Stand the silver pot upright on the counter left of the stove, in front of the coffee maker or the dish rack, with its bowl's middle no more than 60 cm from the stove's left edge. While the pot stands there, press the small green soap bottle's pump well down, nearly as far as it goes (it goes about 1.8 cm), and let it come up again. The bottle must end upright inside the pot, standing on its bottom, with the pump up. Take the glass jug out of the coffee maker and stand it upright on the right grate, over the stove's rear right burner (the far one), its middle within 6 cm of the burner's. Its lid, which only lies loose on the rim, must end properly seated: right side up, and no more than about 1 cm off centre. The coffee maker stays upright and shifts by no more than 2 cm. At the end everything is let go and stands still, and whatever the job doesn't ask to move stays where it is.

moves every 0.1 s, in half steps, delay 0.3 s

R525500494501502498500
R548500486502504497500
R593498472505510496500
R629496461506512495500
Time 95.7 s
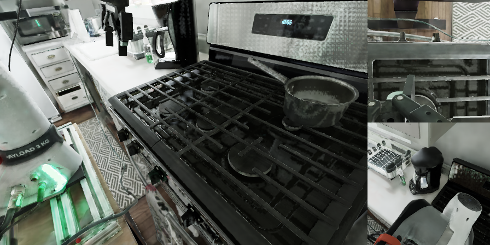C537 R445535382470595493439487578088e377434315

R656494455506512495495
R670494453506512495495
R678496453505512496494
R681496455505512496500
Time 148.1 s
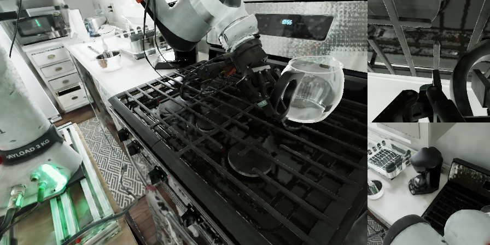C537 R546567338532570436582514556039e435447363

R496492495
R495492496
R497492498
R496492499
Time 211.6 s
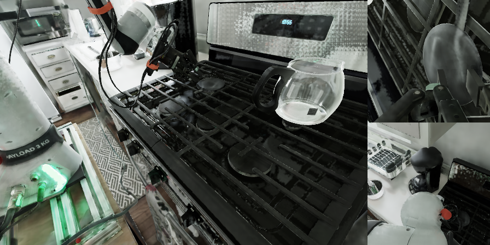C537 R506576419578555470448583520027e426446370

R502498507491500478493
R505498506491500478500
R504504505495502486500
R504512505496502495500
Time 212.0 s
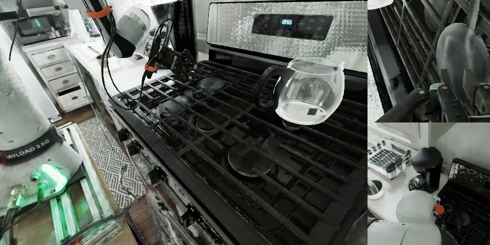C537 R506573419584544468459590516021e425447373

R506514505498502499484
R508514503497500500484
R505514504499500502487
R503516502
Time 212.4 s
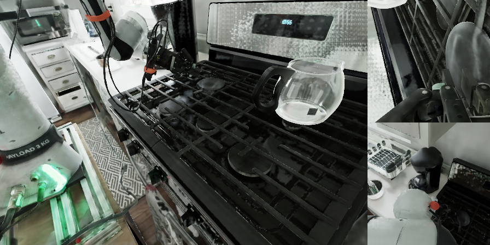C537 R506571419587538467465593514013e425449375

R503514502
R503510502
R503506500
hold
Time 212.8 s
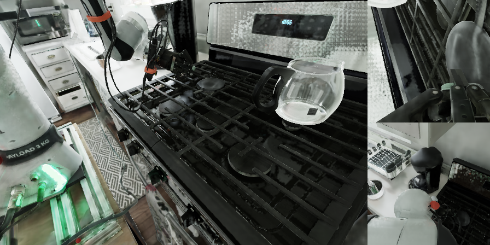C537 R507572419587537467465593513001e425449376

hold
hold
hold
hold
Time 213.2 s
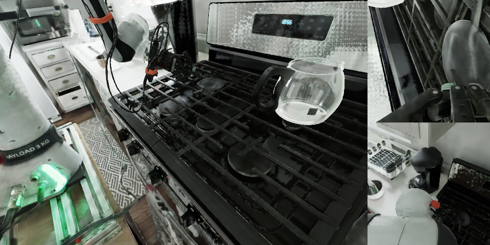C537 R507573419587538467465593513001e426450377

hold
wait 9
R496500499503498512514
R492500501508496526511
R488498496511494536519
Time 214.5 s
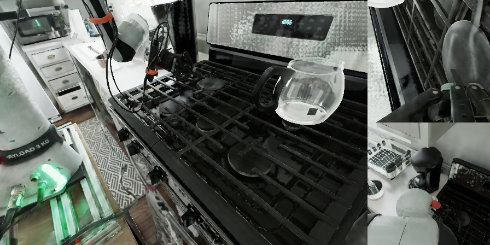C537 R507573419586538467465593513001e426450376

R484494488512494541510
R479492482512494544520
R474494481511494546511
R472496484512494544520
